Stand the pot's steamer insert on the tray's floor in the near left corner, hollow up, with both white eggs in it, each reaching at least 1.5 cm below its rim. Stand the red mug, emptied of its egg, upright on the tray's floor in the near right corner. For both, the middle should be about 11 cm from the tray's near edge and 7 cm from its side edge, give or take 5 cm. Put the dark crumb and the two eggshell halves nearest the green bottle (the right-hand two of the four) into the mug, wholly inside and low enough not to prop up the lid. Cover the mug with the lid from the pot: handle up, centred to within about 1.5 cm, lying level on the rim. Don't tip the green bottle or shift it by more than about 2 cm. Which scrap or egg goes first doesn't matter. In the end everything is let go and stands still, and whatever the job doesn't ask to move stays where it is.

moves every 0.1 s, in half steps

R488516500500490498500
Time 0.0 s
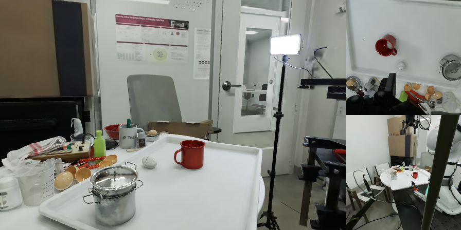C510 R543439354493597522465518408088e666384315

R478530500502482498500
R453562498501462494500
R433586497503446491500
R418606496502434489500
R411616499502428487500
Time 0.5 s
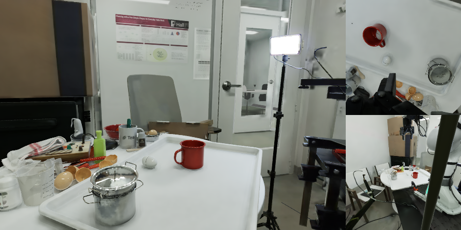C510 R534451353490597521490520403088e659381319

R407620500502426487500
R405620502502424487500
R403620500504424487500
R403618500504422487500
R400618499504422487500
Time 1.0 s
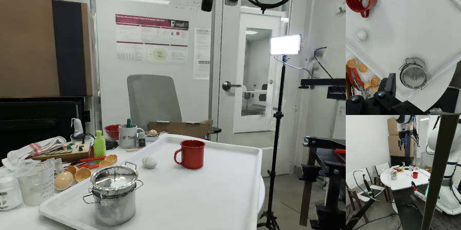C510 R518474353489598517536520409088e640374328

R398618499504422487500
R394616500504424487500
R391614500504424487500
R389616503502424487500
R387616503502424487500
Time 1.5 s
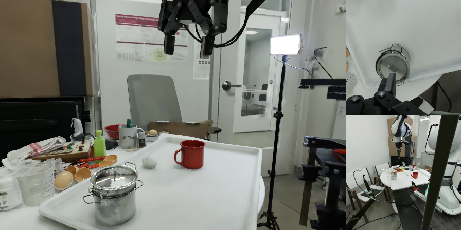C510 R504495351489599513574517435088e614373335

R385618503504424487460
R383618504504424489460
R383620504504422489460
R383620504504422489460
R381622504505422491462
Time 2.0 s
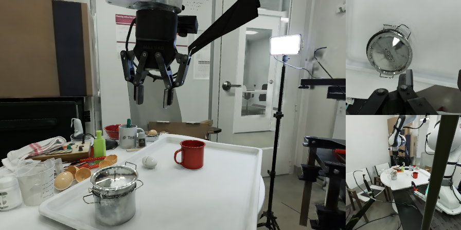C510 R488517351492599510597510477049e587383341

R381622502505424491472
R383616502503428491482
R387612503503430491492
R404588506501444494500
R420568510501456496500
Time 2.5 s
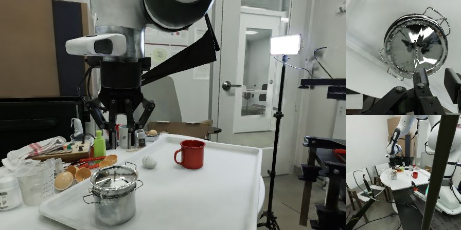C510 R473538349494599509598504518026e568398346

R445538509502472498500
R463514508502484498500
R477498508502490500500
R483492507502494500500
R487490508
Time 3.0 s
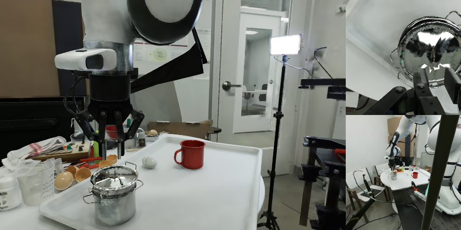C510 R468542350494599508597504525026e563404347

R489492508
R493494505
R495498505
hold
hold
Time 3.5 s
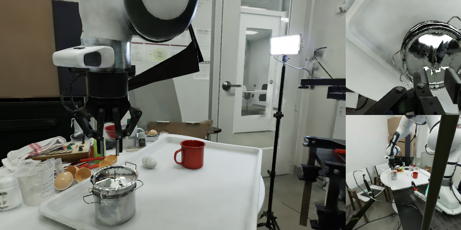C510 R467541351494599509596503527026e563404348

hold
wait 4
R502504500
R504510501
R506514501
R507518503500498500500
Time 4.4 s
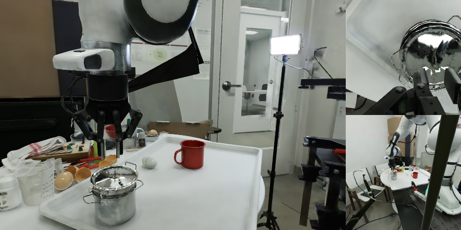C510 R467542351495599509596503527026e563405348

R507520503
R505518503
R503518504
R501518504
R501518504
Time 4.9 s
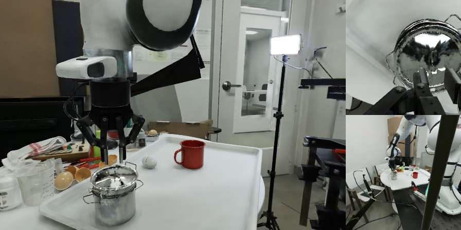C510 R469545351496600509596501528026e562406349

R499518504
R497520505
R497518505
R495520505
R493520507
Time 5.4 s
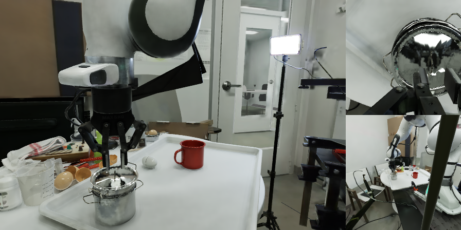C510 R469548351496600508596501528026e561407349

R491520508501500504500
R489520508
R487520508
R487518508
R489516508
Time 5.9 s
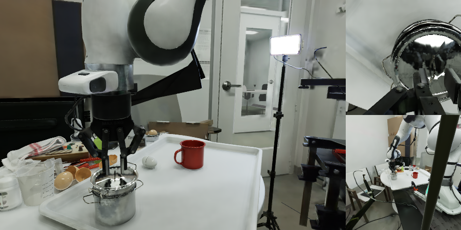C510 R469551351497600508596501528026e560410350

R489516506
R491514506
R491514506
R491514506
R491516508
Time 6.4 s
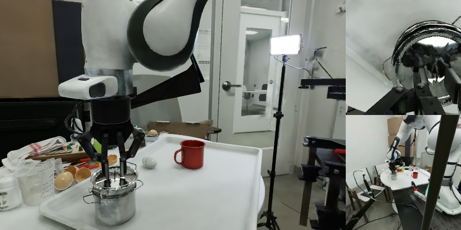C510 R469553351496600508596501528026e559411350

R493516507
R500500500500500500500
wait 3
R500500500500500500474
R500498500500500500474
R502500500500500500478
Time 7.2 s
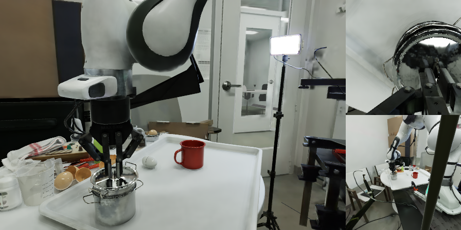C510 R468553352496600508596501529008e559411350

R502500500500500500488
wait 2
R502476500
R504452501
R532428523500484498498
R564408542499468496498
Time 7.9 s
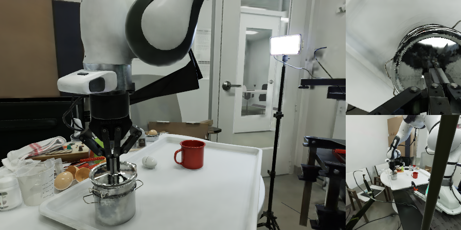C510 R468549353496600509594501533003e561409351

R607426567497450496498
R640450584497440494498
R660474590497432494498
R662488590497428496498
R659492584496424499498
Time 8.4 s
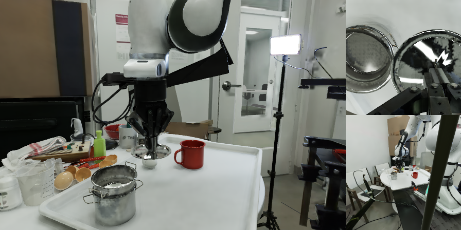C510 R490544371499600505575497566003e573398360

R654490581496424501498
R650488580498424500498
R648486580498424500498
R646486581498424500498
R643488579498422500498e640482594
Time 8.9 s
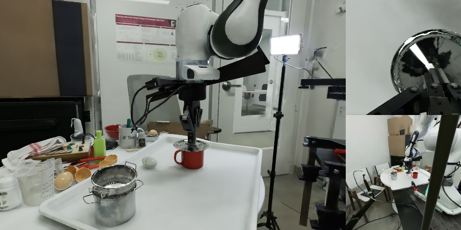C510 R516546389500600502537498593003e588394373

R644488581500422500498
R644492585498420500498e843650740
R638520584506426499498e879738744
R594518577505442507498e845740711
R540500580508460521498e801722670
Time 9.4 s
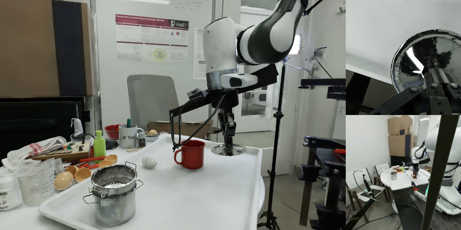C510 R543552394513599502500498600003e612401394

R492480587507478531498e749686618
R468470574505494532498e680640567
R500500500500500500498
R500500500
R496496501
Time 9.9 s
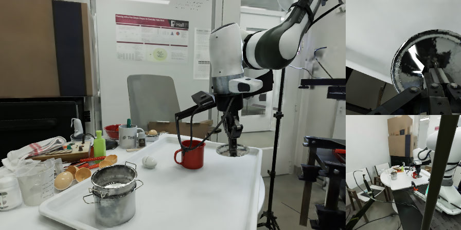C510 R547554400513599506493495600003e624409402

R496494503
R494492501
R494492501e504498499
R494492501e504498499
R494492499500502502498e502496498
R497494494500506502498e497496496
R500500486498514500498e493494495
R505504479498524498498e487492494
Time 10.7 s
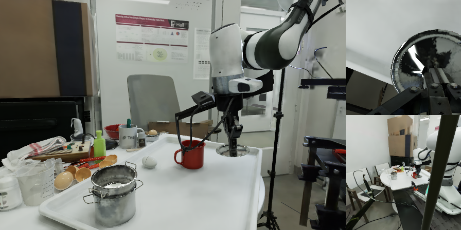C510 R547554400513599505495495600003e624409402

R511510470498536498498e478490492
R514518463497546496498e468486489
R519522456497554494498e459482485
R523520456499562492498e452476480
R525518457500570490498e449472474
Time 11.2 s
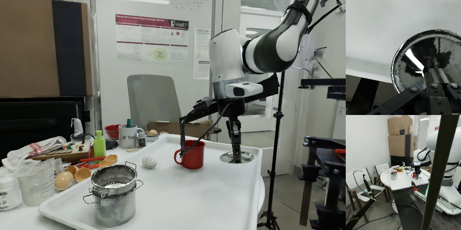C510 R548557393515599496524500597003e620409402

R527516459504576489498e446468471
R528514463506584487498e446466467
R528512465510588486498e445464463
R527510471512594486498e445464461
R525506478514598485498e446462457
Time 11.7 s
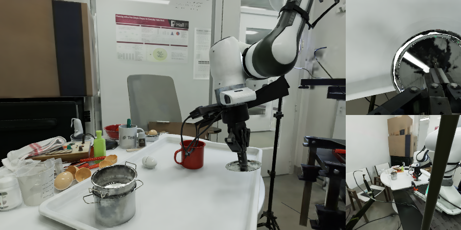C510 R551561387518598488569496572003e612406398

R524504484516602485498e448462454
R521500490518606485498e449460452
R518496499520608484498e451460450
R513492506520608486498e455460449
R510488512522608486498e458462446
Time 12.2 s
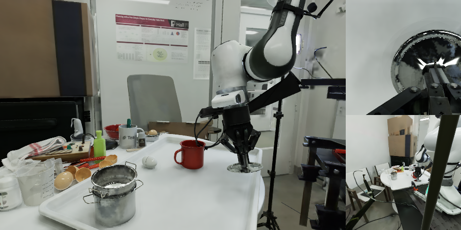C510 R551563388516598485598486514003e603402392

R507486517522608488498e460462446
R506484521523608490498e464464445
R504480526523608492498e469464447
R503478528523604494498e473466448
R503474530522600496498e477466449
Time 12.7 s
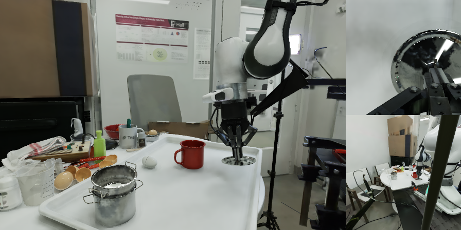C510 R548560397509599489585487449003e598397385

R501472530520596499498e481468450
R503472530518592499498e484470454
R503472528514586502498e486472456
R504472524513578502498e489476459
R507474519511570502498e492478463
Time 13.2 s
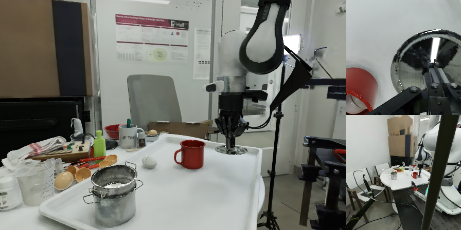C510 R545556406502600496551496414003e595394379

R508478513509560503498e495480468
R511482506506552501498e497484472
R514488500504540499498e498486478
R517494491502530498498e497490482
R518498485500520498498e498492486
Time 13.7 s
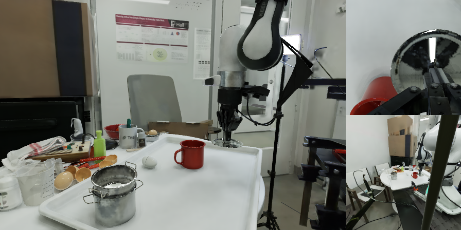C510 R543551412498600502525502403003e594391375

R519502479499514496498
R518504477497510496498
R520506476497508496498
R520506476497506496498
R517504481497504496498
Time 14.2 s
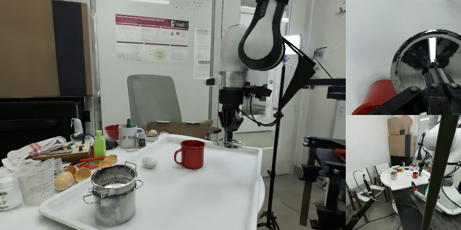C510 R545552410499600502521502402003e594391375

R512502486
R505498493
hold
hold
hold
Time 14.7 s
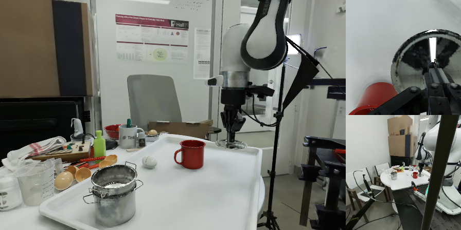C510 R546551409500600501520501402003e594391374

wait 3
R500522502
R500542502
R498576502
R494604503
R490614504
R487614508
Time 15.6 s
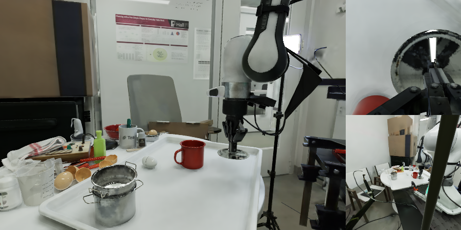C510 R548559408500600501519501402003e589396377

R486602511
R484590513
R486572511
R486558511
R487542508
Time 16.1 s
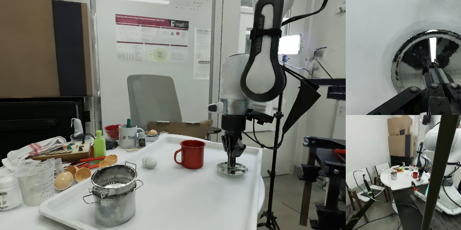C510 R547572408501600500519500402003e582406382

R487530508
R489522508
R489520506
R491520506
R490520504
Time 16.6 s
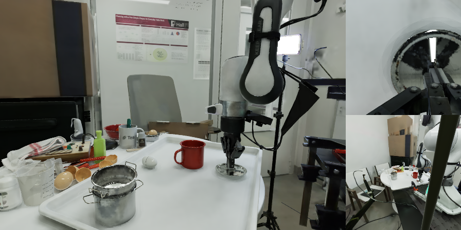C510 R547574409500600501520501402003e581408383

R492518503
R494514503
R496508503
hold
hold
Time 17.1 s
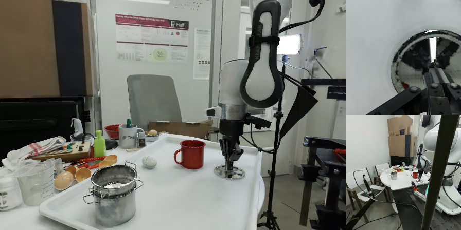C510 R546576409500600501520501402003e580410384

hold
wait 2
R502500500500500498524
R502498500500500498524
R502474500500500498521
R502446498500500498511
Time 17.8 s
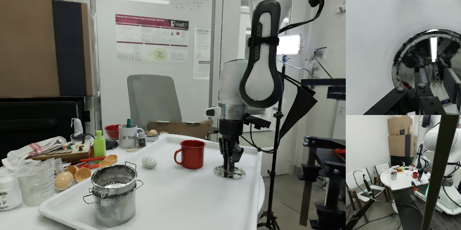C510 R545576410500600501520501402025e580408383

R496396499501500496500
R491348495501500492500
R460322493504496477500
R434316491508494462500
R395350492513490445514
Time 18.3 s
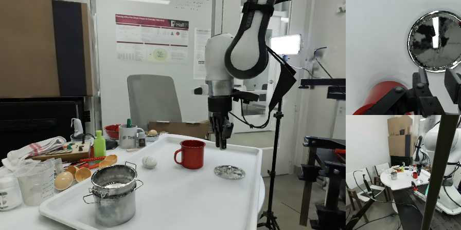C510 R537554412511599504523502403028e584397373

R366392497519488436514
R351450507521486432510
R391492515515492447500
R395526526514492449500
R430538530509496460500
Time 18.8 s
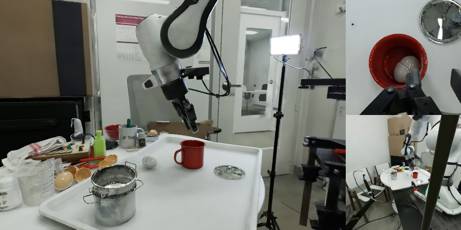C510 R515543411542589518531504405040e569404362

R421550534509496458500
R433544524506496464500
R422546519508494464500
R429544512506494466500
R433544509505494469500
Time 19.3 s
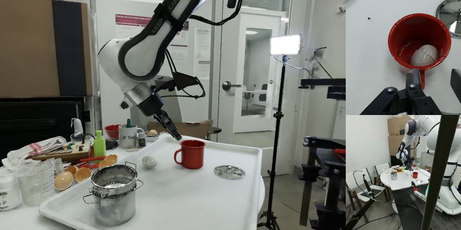C510 R503550415559577525534505406040e555427362

R439546508501494471500
R457534507497496480500
R473522507494496487500
R487510506492498491500
R495496505491498493500
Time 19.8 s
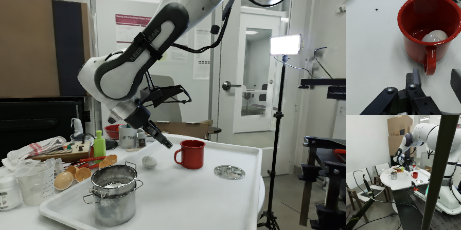C510 R496556416565570529536505407040e550447360

R498490500491498495500
R501490496489498496500
R505494495491500495500
R505500493491500497500
R505506493494502499500
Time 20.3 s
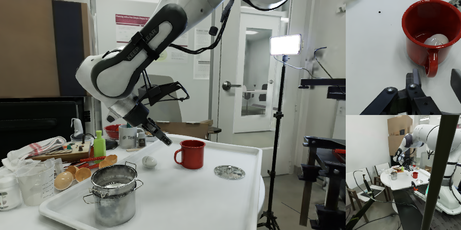C510 R496554416566569528537502407040e549449360

R503508493
R503506495
hold
hold
hold
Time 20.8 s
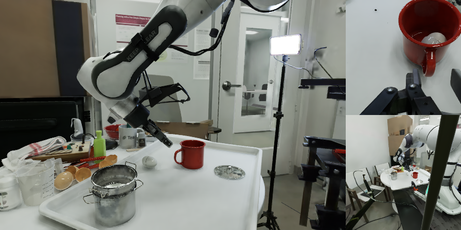C510 R496555416567570526536501407040e550450360

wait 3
R509514503
R515528507
R528548511500498500500
R537564514
R539568516
R539562516
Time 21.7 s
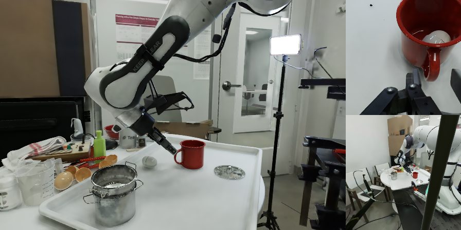C510 R501563417567570525536499407040e550452362

R531546513
R522532512505496503500
R514516510507496503500
R511506506507496503500
R511500504506498501500
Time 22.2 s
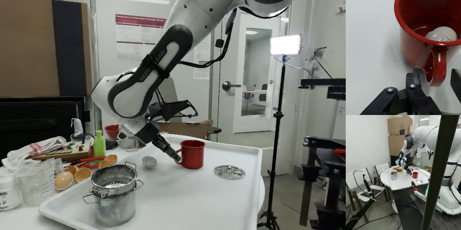C510 R504569418566571524537498407040e550453363

R511496504508498501500
R509494505508498501461
R507492505508498501461
R507492505508498501464
R507492505508498501474
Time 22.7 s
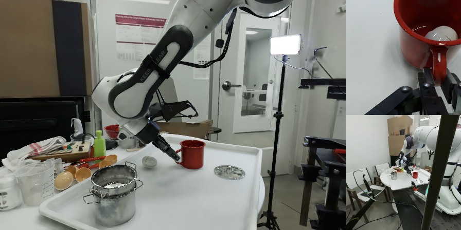C510 R504569418566571525537498407015e550452363

R509492505506498501485
R512494500504498499487
R511472496502498498487
R507450493500498498487
R490422463487488506490
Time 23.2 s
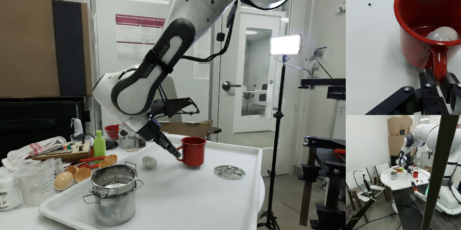C510 R505567418565571527538501407013e551448363

R475402435476478514490
R465394401461466523490
R463392377452458527490
R465396366446454529490
R468402363442454530490
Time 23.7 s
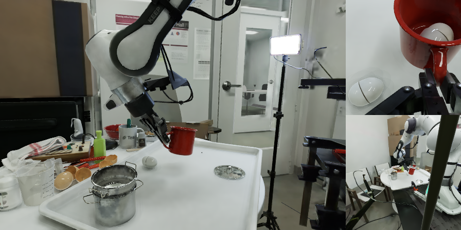C510 R494548400548585524557490419013e557421360

R469408367440454531490
R468410372441454532490
R462410375441454532490
R456410376441454532490
R452408376441454534490
